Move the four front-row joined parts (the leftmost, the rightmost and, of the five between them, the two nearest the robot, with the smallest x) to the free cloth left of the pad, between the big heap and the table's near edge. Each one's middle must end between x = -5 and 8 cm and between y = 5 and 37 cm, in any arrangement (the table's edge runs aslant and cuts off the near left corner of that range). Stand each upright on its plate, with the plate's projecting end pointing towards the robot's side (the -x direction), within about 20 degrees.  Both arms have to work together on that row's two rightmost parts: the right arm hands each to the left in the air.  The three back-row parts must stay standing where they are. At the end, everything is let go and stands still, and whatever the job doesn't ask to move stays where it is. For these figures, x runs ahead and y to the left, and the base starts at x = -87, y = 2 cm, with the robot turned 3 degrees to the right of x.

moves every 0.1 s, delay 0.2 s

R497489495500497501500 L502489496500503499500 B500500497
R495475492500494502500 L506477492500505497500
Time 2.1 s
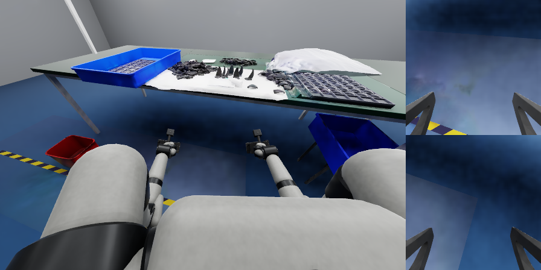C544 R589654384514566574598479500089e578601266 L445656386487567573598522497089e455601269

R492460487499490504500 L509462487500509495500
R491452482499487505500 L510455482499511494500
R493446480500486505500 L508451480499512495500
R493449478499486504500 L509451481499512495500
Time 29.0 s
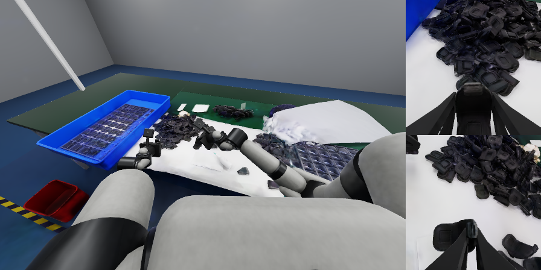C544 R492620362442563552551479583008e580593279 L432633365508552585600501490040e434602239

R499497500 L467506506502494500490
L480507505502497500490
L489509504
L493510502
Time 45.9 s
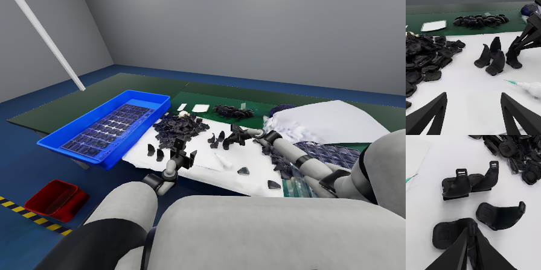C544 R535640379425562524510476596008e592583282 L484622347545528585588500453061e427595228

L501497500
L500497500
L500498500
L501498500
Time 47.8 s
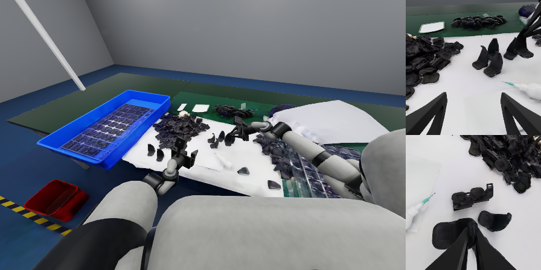C544 R531621373427563527516478596008e601577277 L484621347546528584588500452061e427595229

R468496493500510501492
R464493494501510502492
R461489494502509502492
R462489494502509501492
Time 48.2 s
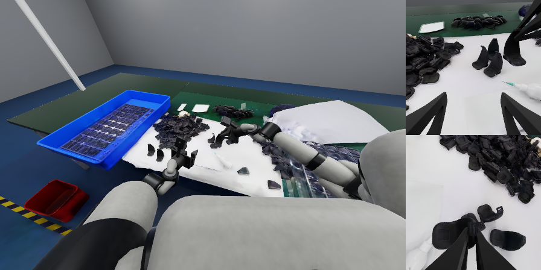C544 R517621368432564535529480594008e599580277 L484621347546528584588500452061e427595229

R465490495502509501492
R468489496502507502492
R474489498502506502492
R480490500502506501492
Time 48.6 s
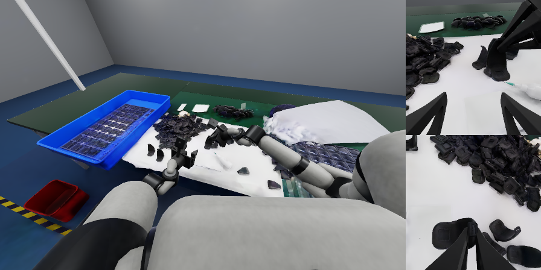C544 R504621364436564542540481590008e592586278 L484621347546528584588500452061e427595229

R483491501502505501492
R489491502502502501492
R492491503502502501492
R492491503502503500492
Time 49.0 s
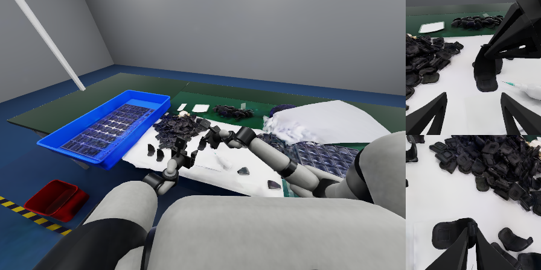C544 R498621362438564545545481587008e586589279 L484621347546528584588500452061e427595229

R489491502502502501492
R490491502502502502492
R492492503503503501492
R491493502502503501492
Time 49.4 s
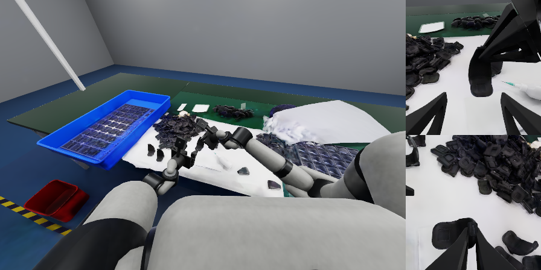C544 R495620362440564547547481586008e584591279 L484621347546528584588500452061e427595229

R492492502
R496491505
R498493505
R499493505
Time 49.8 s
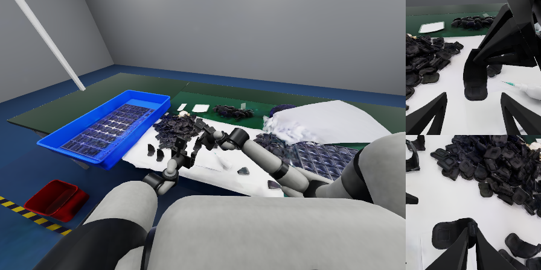C544 R493620361440564549549481585008e582592279 L484621347546528584588500452061e427595229

R499492504
R499492505
R500494504
R500495503
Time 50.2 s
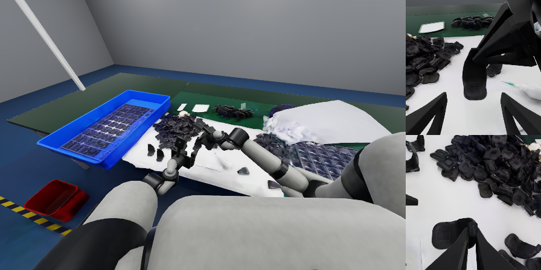C544 R492620361440564549549480585008e581592279 L484621347546528584588500452061e427595229

R501496503
R500497502
R500498501
R500498501
hold
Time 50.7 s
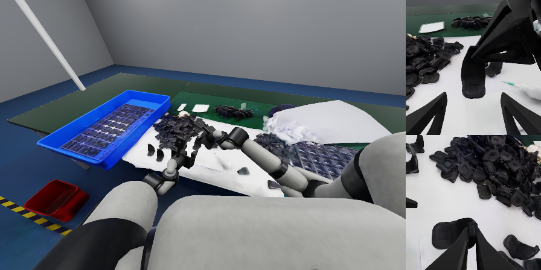C544 R492619362440563550549480585008e581592280 L484621347546528584588500452061e427595230

hold
L504502507500499501500
L508506514499498502500
L508507521499497502500
L506504524501497502500
L505501518
